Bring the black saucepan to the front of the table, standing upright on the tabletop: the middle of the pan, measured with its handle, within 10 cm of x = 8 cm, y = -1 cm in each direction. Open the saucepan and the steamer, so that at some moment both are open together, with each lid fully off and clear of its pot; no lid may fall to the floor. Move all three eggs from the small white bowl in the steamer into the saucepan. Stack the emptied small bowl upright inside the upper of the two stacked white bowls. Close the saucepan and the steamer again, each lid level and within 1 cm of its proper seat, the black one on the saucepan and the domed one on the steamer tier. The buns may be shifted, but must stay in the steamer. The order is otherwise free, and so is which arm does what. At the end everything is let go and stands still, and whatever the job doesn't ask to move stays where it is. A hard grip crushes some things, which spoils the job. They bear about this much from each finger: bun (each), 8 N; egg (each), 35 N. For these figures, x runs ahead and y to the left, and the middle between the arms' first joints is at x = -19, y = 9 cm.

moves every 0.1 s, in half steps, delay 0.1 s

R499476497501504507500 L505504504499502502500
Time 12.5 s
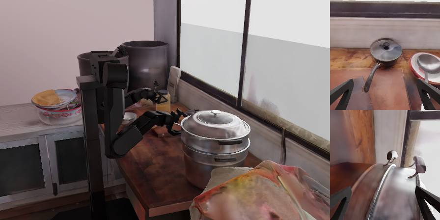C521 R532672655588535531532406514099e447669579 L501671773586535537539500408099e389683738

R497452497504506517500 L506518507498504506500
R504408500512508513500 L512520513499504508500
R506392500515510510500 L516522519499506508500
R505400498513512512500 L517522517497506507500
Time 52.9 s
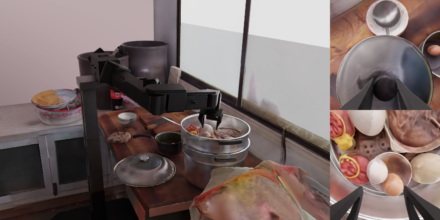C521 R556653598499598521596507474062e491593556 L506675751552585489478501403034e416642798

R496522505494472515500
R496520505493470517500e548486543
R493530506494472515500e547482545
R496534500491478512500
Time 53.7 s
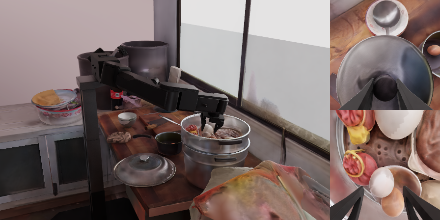C521 R555660602479597513598521506060e505594568 L506675751552585489478501403034e416642798

R490528494e503488503
R493518491494500500500
R495516496
R491518496
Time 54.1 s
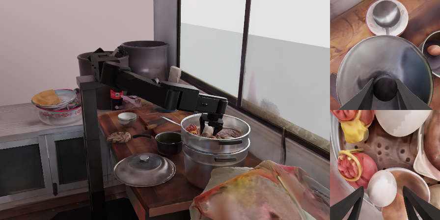C521 R554664602479597513598521505060e505593569 L506675751552585489478501403034e416642798

R486520492e502494501
R488514493e501492503
R492506488495498502500
R494502493
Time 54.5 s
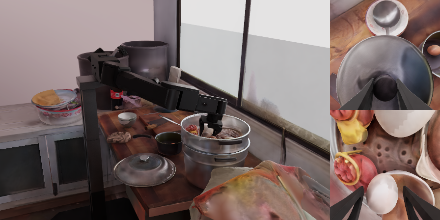C521 R553667602478597513598522505060e506593569 L506675751552585489478501403034e416642798

R494504493
R496504494
R496502494
R496502494
R498502495
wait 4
R498500499500500500495
R498500499500500500495
R498502499500500500492
R500500500500500500492
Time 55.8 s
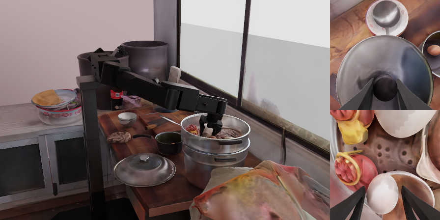C521 R553667602478597512597522505055e506593569 L506675751552585489478501403034e416642798

R501500498498500499492
R500500500500500500492
R498500499500500500492
R501500498500500500492
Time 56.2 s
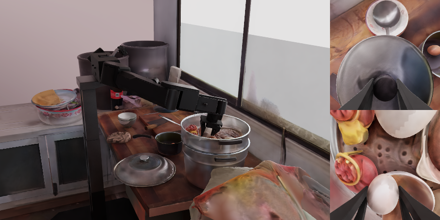C521 R553667602478597512597522505045e506593569 L506675751552585489478501403034e416642798

R501500498500500500495
R501500498498500499495
R505470498500504496506
R508442497500506489500
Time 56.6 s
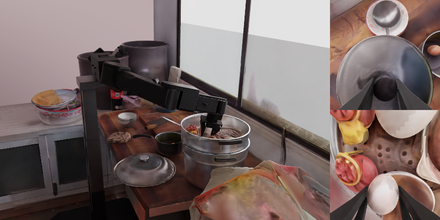C521 R553666602478597511597522505045e505592568 L506675751552585489478501403034e416642798

R503406503504510478500
R496390509507514471500
R468422537508510469500
R455458559508508469500
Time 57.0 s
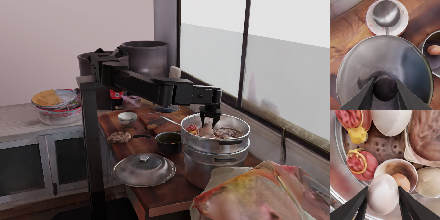C521 R554651602494599513600507494045e497586561 L506675751552585489478501403034e416642798

R446484560504498478500
R440492560504500480500
R445494558503506475500
R437494557504502478500
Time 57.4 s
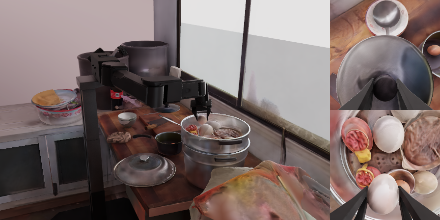C521 R547647612514598514598488485045e487585554 L506675751552585489478501403034e416642798

R438496559504504480500
R439496562503506477500
R438496557503502477500
R436498558504502480500
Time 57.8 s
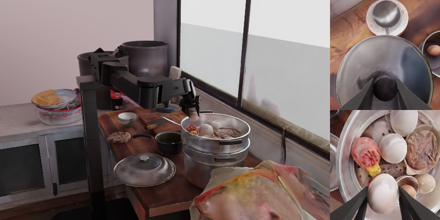C521 R538647622533594514593471477045e483585551 L506675751552585489478501403034e416642798

R436502558504506480500
R433506559503504482500
R432516568505504487500
R438520581508504490500
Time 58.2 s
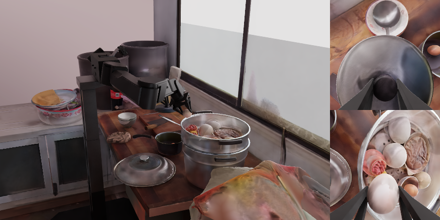C521 R531645630550586511583455466045e485587552 L506675751552585489478501403034e416642798

R435526586509502495500
R451520564505498498500
R458530561507502505500
R473534558511514504500
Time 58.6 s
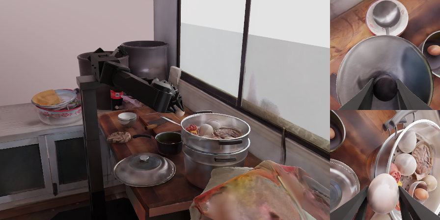C521 R523648642557581511577452458045e499594562 L506675751552585489478501403034e416642798

R460550579514508508500
R466536558509502506500
R474542548510506513500
R486546551514516514500e541540570
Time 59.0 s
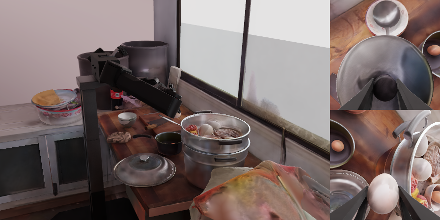C521 R518655652556582513574457448045e510605576 L506675751552585489478501403034e416642798

R484552561513512516500e544542580
R489554565511510515500
R497552555516518515500
R492556553513516516500
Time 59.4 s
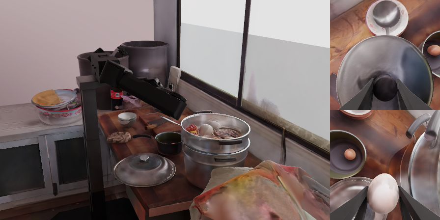C521 R516663661550585515571471436045e516613588 L506675751552585489478501403034e416642798

R490554556515514517500e513546559
R496552559517518516500e506548554
R496546554512514513500
R489552556513516516500
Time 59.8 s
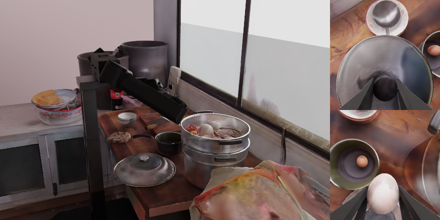C521 R514673671542588520565485425045e517623597 L506675751552585489478501403034e416642798

R492554557517520517500
R493550555515516517500
R491550555515518517500
R494550558517520517500
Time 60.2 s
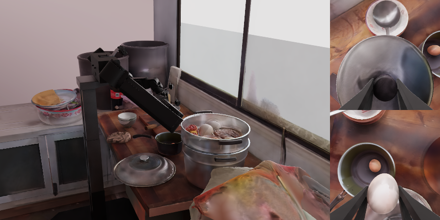C521 R513683680536590524557500418045e513636602 L506675751552585489478501403034e416642798

R490550556515518517500
R491548550513516516500
R496542543514516514500e451570521
R493538540512514513500e449566520
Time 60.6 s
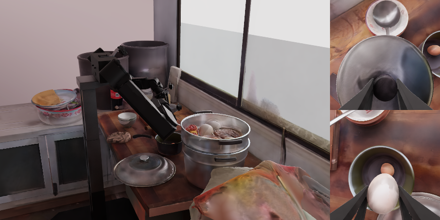C521 R512691690530590530547513413045e506649606 L506675751552585489478501403034e416642798

R491534533508512512500
R497520529508510507500
R500514526507508505500
R497514523506506507500
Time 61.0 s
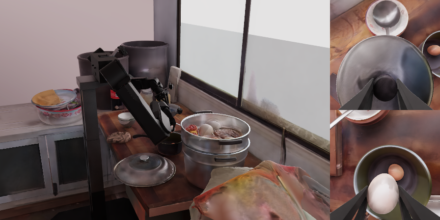C521 R512696694529590533539520410045e499657609 L506675751552585489478501403034e416642798

R487520521504504510500
R490516520505504509500
R492514520506504507500
R492514520506504507500
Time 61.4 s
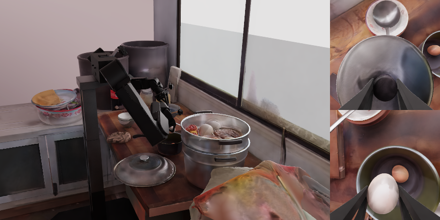C521 R512698697527590535536524410045e497660610 L506675751552585489478501403034e416642798

R491514518503504508500
R492508514502502505500
R493502512e487512510
R494502509e488512508
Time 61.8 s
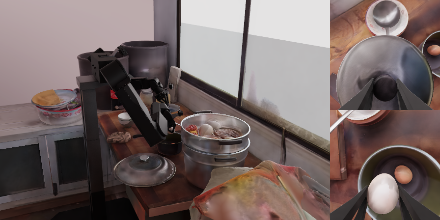C521 R511700698526590536535526410045e495662611 L506675751552585489478501403034e416642798

R494504509
R494504510
R494500509
R498500506
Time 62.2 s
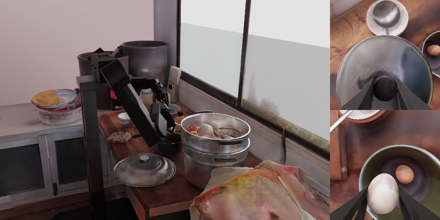C521 R511700699526590536534526410045e494663612 L506675751552585489478501403034e416642798

hold
hold
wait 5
R501508503498492499500
R500516504496484499500
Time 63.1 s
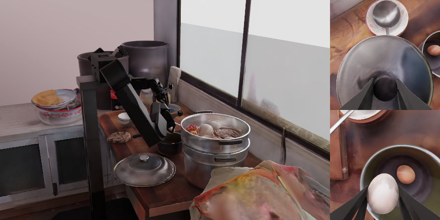C521 R511700700525590537535527410045e494663612 L506675751552585489478501403034e416642798

R506530502493476497500
R509538499490468494500
R515542495488466493500
R527540487486468492500
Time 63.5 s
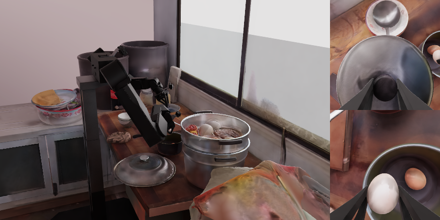C521 R508705704517590540554525420045e495662612 L506675751552585489478501403034e416642798

R530542484487470490500
R525544486487470490500
R523546485486470492500
R524544484488470493500
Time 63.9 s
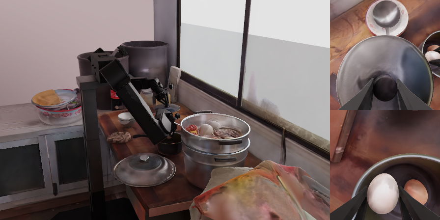C521 R509713707512591539574518435045e499659613 L506675751552585489478501403034e416642798

R527530481490484494500e511488494
R527526476491490494500e507492494
R519526484494486493500
R517524483493486495500
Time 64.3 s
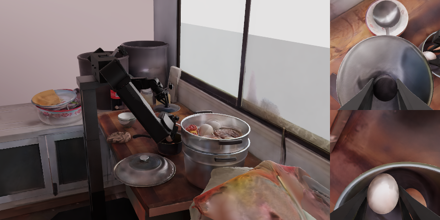C521 R510718707508593537583514446045e501657614 L506675751552585489478501403034e416642798

R517522483491488494500
R522512487494492493500
R521512491496492494500
R516514491496490494500
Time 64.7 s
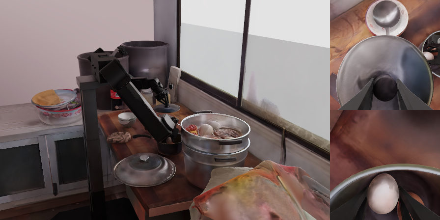C521 R510722706506593535588512453045e502656615 L506675751552585489478501403034e416642798

R519516490494490493500
R520508488496494494500
R518500492
R513496494
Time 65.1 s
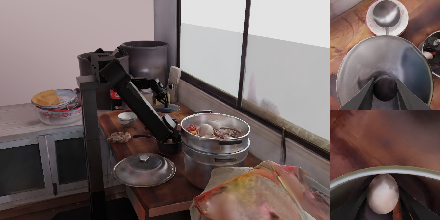C521 R511725705505594533590510457045e503655616 L506675751552585489478501403034e416642798

R513496494
R513498494
R510498496
R506500496
R503500497
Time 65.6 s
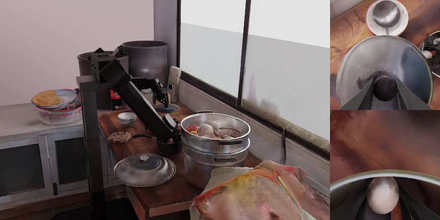C521 R512724706506594534590509458045e504655616 L506675751552585489478501403034e416642798

R503500497
R503500497
R501500496
hold
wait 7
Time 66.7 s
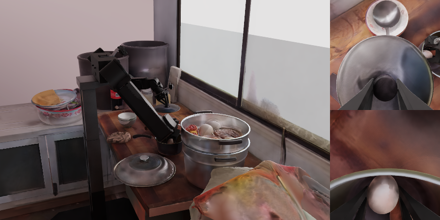C521 R512724705506594534590509458045e504655616 L506675751552585489478501403034e416642798

R500502500500500500514
R500500500500500500509
R500500500500500500505
hold
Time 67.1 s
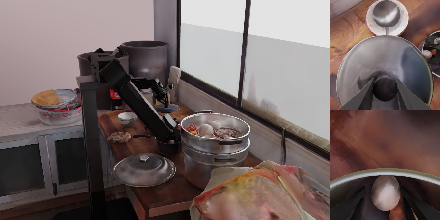C521 R512724705506594533590509458054e504655616 L506675751552585489478501403034e416642798

hold
hold
R498488499502510501500
R499476497503518503500
R489460500509526506500
